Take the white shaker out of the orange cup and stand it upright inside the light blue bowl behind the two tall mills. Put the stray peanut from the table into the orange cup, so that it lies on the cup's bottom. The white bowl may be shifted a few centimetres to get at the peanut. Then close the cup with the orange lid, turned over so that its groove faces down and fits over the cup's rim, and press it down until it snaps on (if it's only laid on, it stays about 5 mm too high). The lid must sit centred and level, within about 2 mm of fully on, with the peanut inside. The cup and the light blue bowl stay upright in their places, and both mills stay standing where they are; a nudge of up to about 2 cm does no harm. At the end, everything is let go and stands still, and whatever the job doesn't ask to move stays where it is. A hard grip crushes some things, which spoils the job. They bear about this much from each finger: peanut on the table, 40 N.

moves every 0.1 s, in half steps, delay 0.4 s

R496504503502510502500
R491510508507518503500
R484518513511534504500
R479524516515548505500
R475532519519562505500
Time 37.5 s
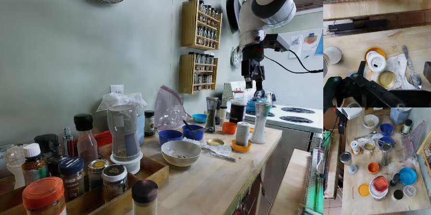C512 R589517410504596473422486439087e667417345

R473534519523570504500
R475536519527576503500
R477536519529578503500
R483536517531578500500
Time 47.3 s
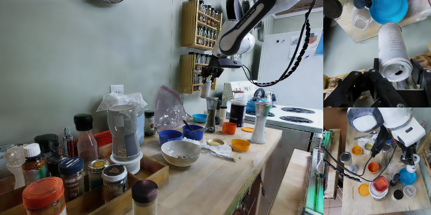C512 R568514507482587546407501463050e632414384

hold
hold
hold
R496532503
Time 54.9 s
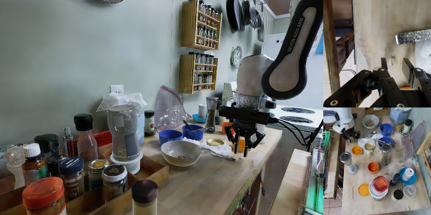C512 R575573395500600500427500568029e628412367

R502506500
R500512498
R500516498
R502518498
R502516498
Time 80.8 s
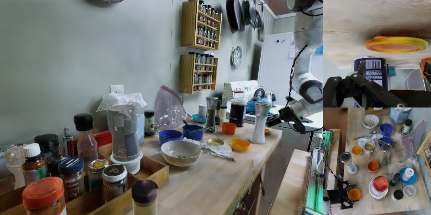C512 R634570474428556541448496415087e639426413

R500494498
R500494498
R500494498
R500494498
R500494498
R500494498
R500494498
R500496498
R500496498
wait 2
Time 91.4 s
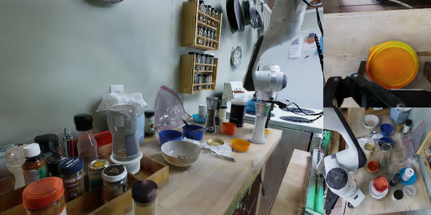C512 R641578471501600499427500432087e622423403

R507506505504494499500
R507502505504494499500
R509502502504494499500
R509502502504494497500
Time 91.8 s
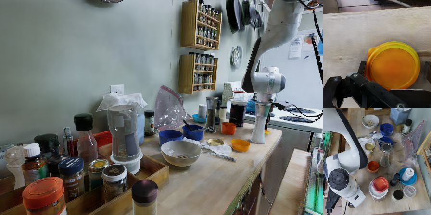C512 R640580471500600498426499433087e621424404

R509502502504494497500
R509502502504494497500
R509502502504494497500
R506502501
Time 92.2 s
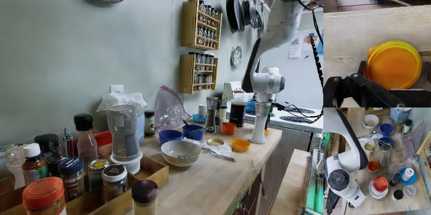C512 R640580471500600498425498433087e621424405

R504502499
R504502499
R504502497
R504502497
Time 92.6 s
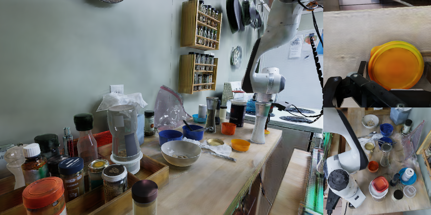C512 R640580471500600499427499432087e621424405

R503502495
R503502495
R503502495
R503502495
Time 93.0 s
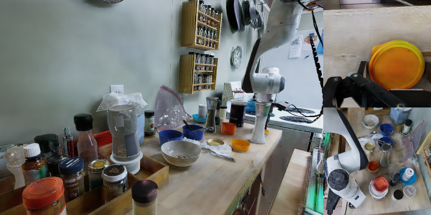C512 R640580472500600499428500431087e621424405

R503502495
R503502495500500500460
R503502495500500500460
R505502495500502498460
R509502492497502496460e498500498
R507500493498502498460
R507500493498502498460
R507500493
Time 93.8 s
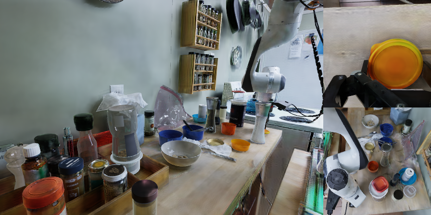C512 R640579472499600500428499431079e621424404

R507500493
R507500493
R507500493
R507500493
R507500493
R507500493
R507500493
R507500493
R507500493
R507500493
R507500493
R507500493
R507500493
R507500493
R507500493
R507500493
R502472491
R500444492
R493420483498504498490
R472404473499508504490
R445404455498510509490
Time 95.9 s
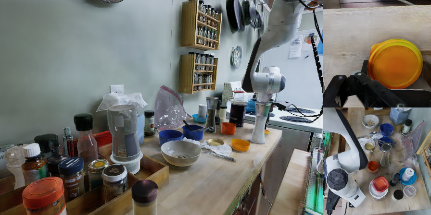C512 R640579472500600500428500431079e621423404

R427410445496512513490
R401420437495510515490
R384426436495510515490
R369434439494510513490
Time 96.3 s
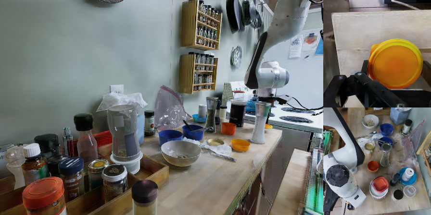C512 R643571474507600501429506430079e625420398

R359440445494508511490
R359450443495506507490
R365458442494504503490
R377472430496504499490
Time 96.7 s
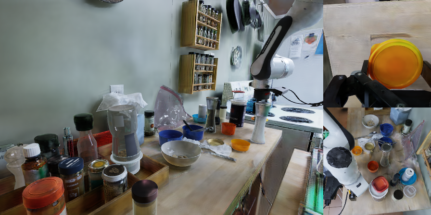C512 R631561469505600502427504432079e639414387

R388482421496506499490
R401494409495506497490
R412502399495506497490
R420510391496506499490
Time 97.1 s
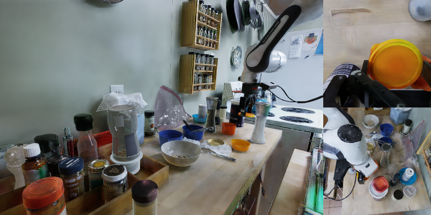C512 R609554463500600501427501432079e646412382

R426514386496506499490
R428516387498506500490
R428518387498506502490
R434516396498506502490
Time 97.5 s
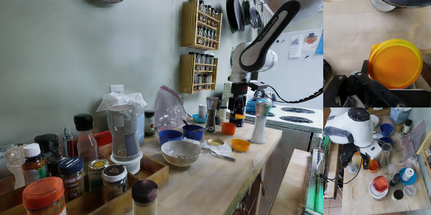C512 R593555452501600500427501432079e643412380

R439516404498508502490
R461510434498508500490
R480504461498508500490
R497502482500508498490
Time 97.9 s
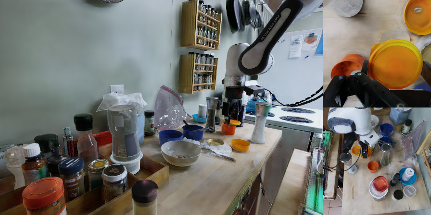C512 R581558437501600500427501431079e641412379

R502500491500508498490
R502500491500506498490
R502500491500506498490
R502500491
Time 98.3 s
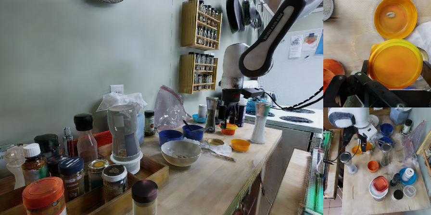C512 R574560428500600499427500431079e639412378

R503500493
R503498495
R504498499
R504498501
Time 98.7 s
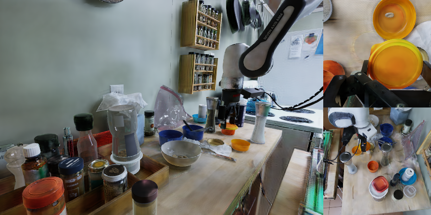C512 R574560428500600499426500433079e639412378

R504496501
R504496501
R502496500
R502496498
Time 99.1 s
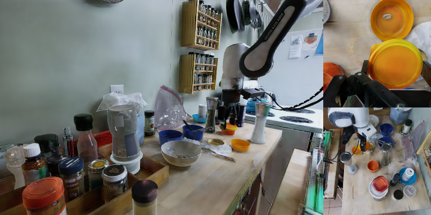C512 R574560427501600500425500434079e639412378

R502496498
R500496498
hold
hold
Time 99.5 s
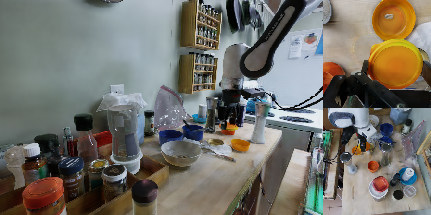C512 R575560427501600500425501434079e639412378

hold
hold
hold
hold
R518512478
